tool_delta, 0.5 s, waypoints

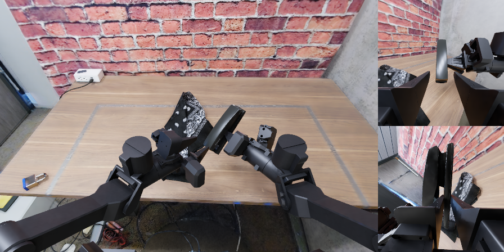R 114 443 385, -59 10 80, 61 71 36, 10. L 24 427 336, 79 10 60, 61 -12 -78, 47. Camera 633, -1 72 69, 100 1 0

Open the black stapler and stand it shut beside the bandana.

R500500500500500500494 L480501535500500500501
